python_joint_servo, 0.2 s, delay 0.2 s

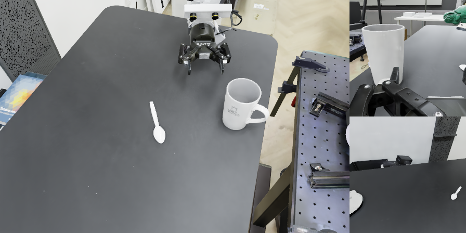R joints -27 68 -14 -78 48 61 16, 436 -108 84, -30 95 -8, 95 30 -1, 88. Camera 370 436 620, 16 -56 -81, -96 -28 0
arm.servo_j([-0.464, 1.183, -0.238, -1.362, 0.839, 1.072, 0.271])
arm.gripper.move(0.088)

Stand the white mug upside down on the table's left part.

arm.servo_j([-0.360, 1.107, -0.259, -1.531, 0.641, 1.108, 0.097])
